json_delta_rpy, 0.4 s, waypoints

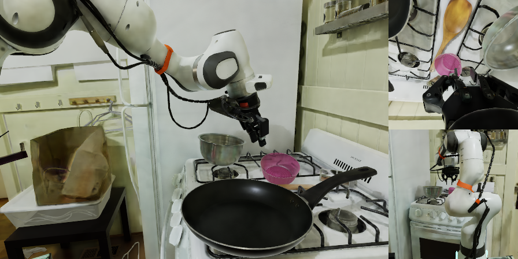R 732 80 133, 36 2 -93, 7 100 5, 40. Camera 245 -503 336, 40 89 -21, 91 -42 -4

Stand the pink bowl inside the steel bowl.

{"arm": {"position": {"x": 39.0, "y": 5.5, "z": -38.5}, "rotation": {"roll": 1.5, "pitch": 3.3, "yaw": -0.4}}}
